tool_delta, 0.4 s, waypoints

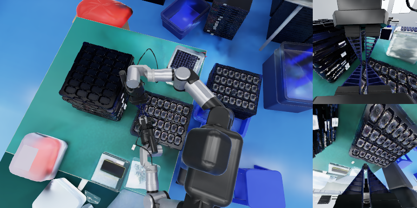R -108 1173 317, 7 94 -33, 98 0 21, 13. L -105 1187 305, -21 25 95, 98 1 21, 13. Camera 1381, -1 96 28, 100 1 0

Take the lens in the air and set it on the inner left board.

R500500500500500500513 L499499500501499500487
